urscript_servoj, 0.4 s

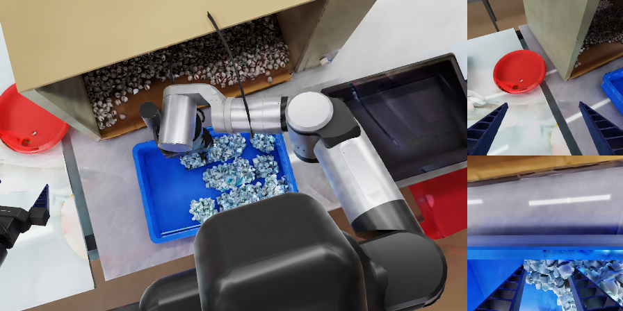R joints -82 -14 78 -65 -78 74 -17, 346 54 27, 0 5 -100, -5 -100 -5, 55. L joints 20 42 40 -117 86 64 129, 348 414 199, 76 -32 -57, -39 -92 -1, 103. Camera 134 1 1095, 16 -5 -99, -29 -96 0
servoj([-1.4317, -0.2373, 1.3634, -1.1369, -1.3567, 1.2968, -0.2980]) # right
rq_move(119) # right
servoj([0.3570, 0.7287, 0.7034, -2.0409, 1.4995, 1.1111, 2.2437]) # left
rq_move(0) # left

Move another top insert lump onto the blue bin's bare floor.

rq_move(82) # right
